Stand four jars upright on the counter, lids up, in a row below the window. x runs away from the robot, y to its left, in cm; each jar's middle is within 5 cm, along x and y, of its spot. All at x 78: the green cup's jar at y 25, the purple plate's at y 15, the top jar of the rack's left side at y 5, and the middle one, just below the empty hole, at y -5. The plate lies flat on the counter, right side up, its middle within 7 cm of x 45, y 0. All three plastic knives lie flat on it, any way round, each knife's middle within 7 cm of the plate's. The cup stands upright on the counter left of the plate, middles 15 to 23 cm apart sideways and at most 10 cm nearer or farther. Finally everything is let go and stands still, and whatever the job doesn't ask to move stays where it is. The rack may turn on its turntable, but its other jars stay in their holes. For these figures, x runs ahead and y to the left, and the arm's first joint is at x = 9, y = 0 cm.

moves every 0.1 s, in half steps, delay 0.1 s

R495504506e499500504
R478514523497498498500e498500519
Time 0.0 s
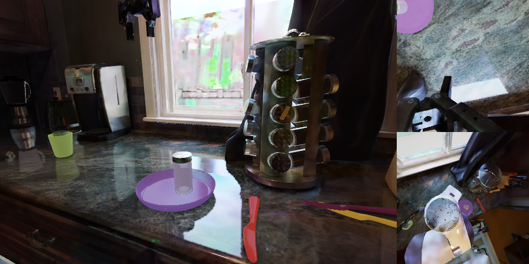C513 R460472416499600506422496563084e410398304

R450530550495494494500e497500540
R420548580492492491500e497500563
R393566599490488490500e501502581
R371576611492486491500e509506594
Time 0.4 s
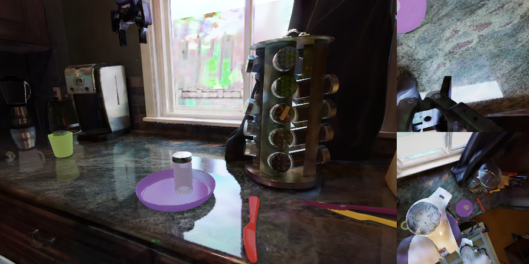C513 R451477422501600503419499559084e409399308

R355578613492484494500e515510599
R347574607496484499500e522512597
R345562596498486503500e528514589
R356546582500488507500e529516577
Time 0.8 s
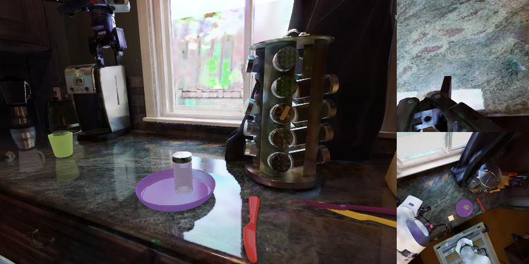C513 R426490437504600499414504551084e409399319

R381528565501490508500e529514562
R418514549502494507500e524512545
R456504535e517508530
R485496524
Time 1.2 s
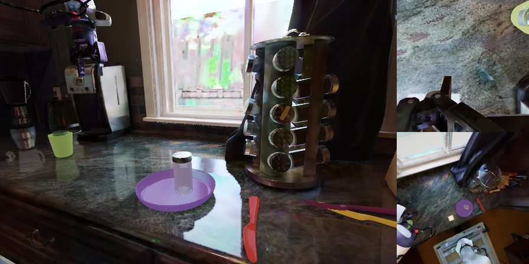C513 R407495444500600500411500546084e412401327

R497494518
R502492514
R503494512
R502494511
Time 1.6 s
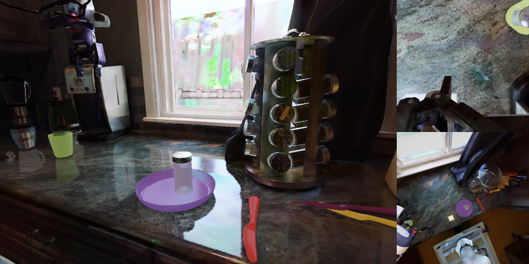C513 R406495445499600500411499545084e413401328

R503496510
R501498506
hold
hold
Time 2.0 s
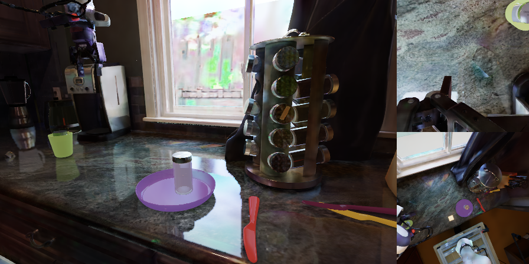C513 R406495447500600501411499546084e413401329

hold
hold
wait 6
R488510496500500500483
R475520496500500500483
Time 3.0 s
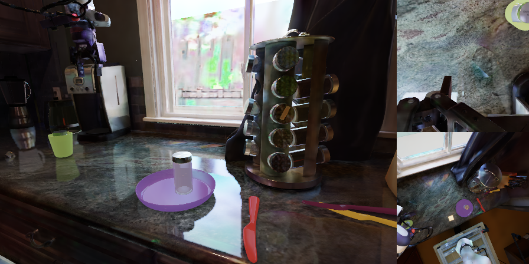C513 R406495447500600500411499546082e413402329

R455538494500500500486
R439556494500500500495
R428570496
R422576497
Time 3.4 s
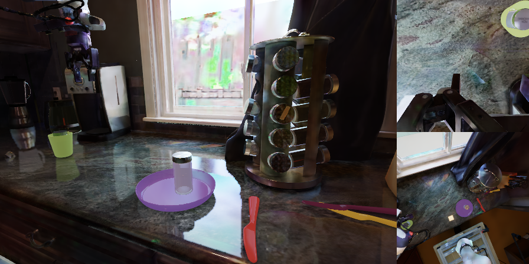C513 R400499446500600499411500546067e413402331

R427572497
R428570499
R428568499
R431566498
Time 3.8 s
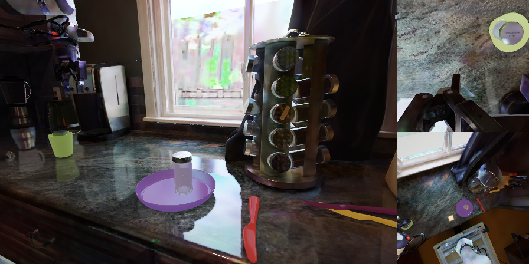C513 R389508445500600499411501546067e414403335

R447552500
R454546501
R462540501
R462538501
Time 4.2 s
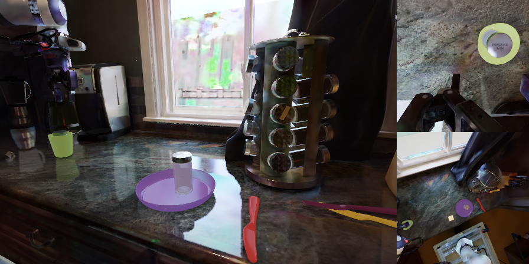C513 R382515444500600499411501546067e415405339

R463536500
R468532499
R473528500
R476526499
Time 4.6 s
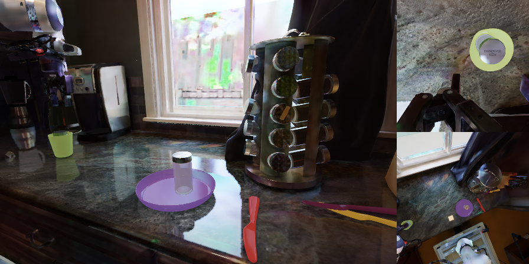C513 R378519444500600499411501546067e416406341

R476526499
R477524498
R478524499
R483520500
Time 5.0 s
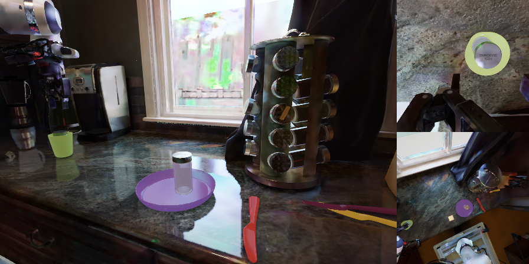C513 R375521444500600499411501546067e416407343

R486516499
R490512500
R491510498
R494510498
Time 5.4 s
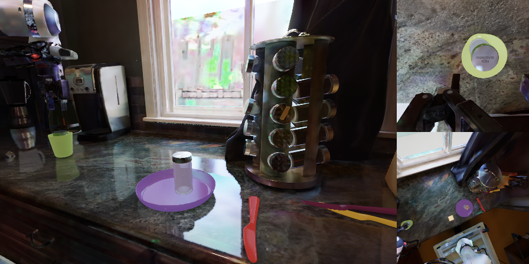C513 R374522444499600499411500546067e416407344

R498508499
R503504500
R504500501
R504498501
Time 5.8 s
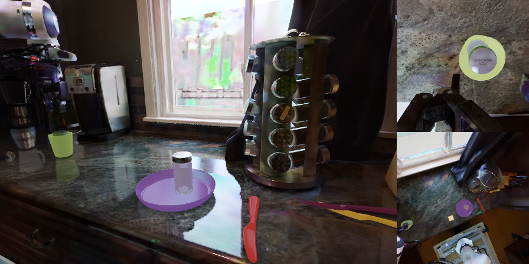C513 R373523444499600500411499546067e416407344

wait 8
R500512500
R500528500
R497544500
R494558501
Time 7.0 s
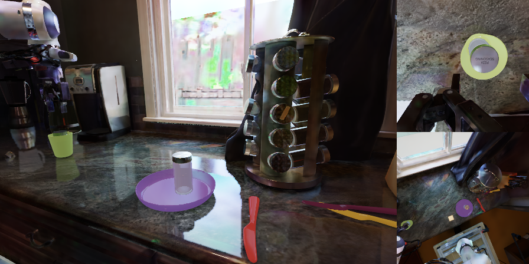C513 R374524444500600501411500546067e416407344

R492566501
R490566503
R489552504
R489546504
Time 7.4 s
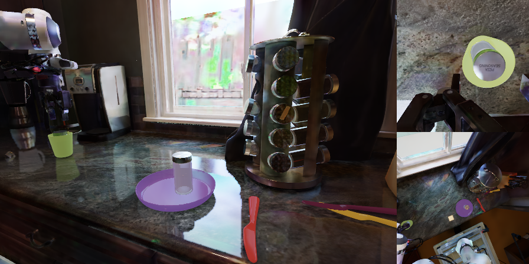C513 R374531444501600501411500545067e416409347

R491540506
R491536506
R492534504
R492534504
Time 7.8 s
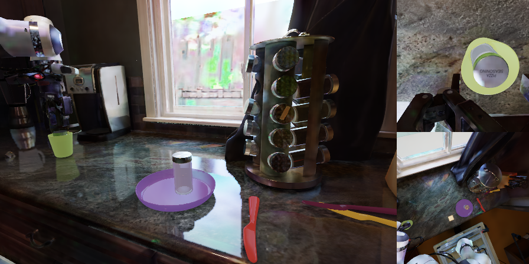C513 R374535444501600501411500545067e417411350

R492532504
R492528501
R492528501
R493528502
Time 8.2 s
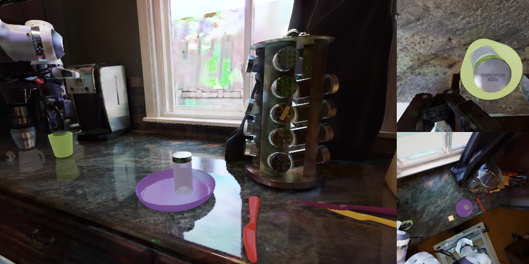C513 R374539444500600501411500545067e418412352

R493524502
R493520502
R493516502
R493514502
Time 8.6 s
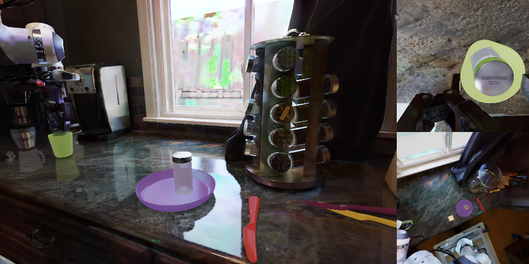C513 R374541444500600501411500546067e418413353

R493512502
R495508504
R498502503
R499498504
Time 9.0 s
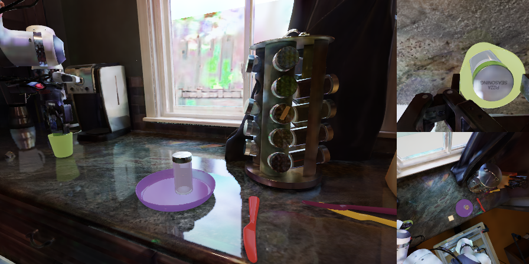C513 R373542444500600500411500546067e418414354

R499496504
R499496504
hold
hold
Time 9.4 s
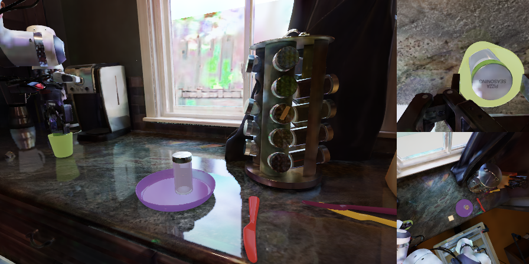C513 R373542444499600500411499546067e419414354

hold
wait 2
R501500498500500500460
R501500498500500500460
R501500498500500500460
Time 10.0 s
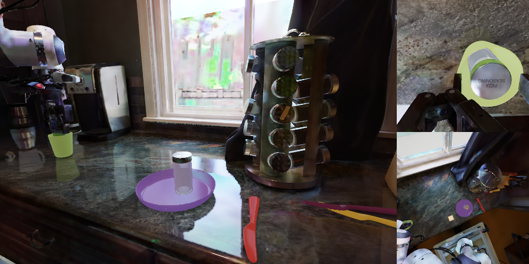C513 R373542445499600501411499546059e419414354

R501500498500500500460
R501500498500500500460
R501500498500500500460
R501500498500500500460
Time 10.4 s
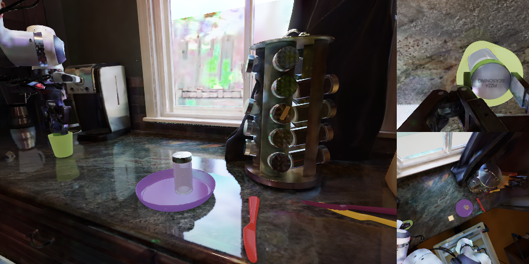C513 R373542445499600501411499546044e419414354

R501500498500500500460
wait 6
R501482498
R501464498
R501442498
R500420497
R500404497
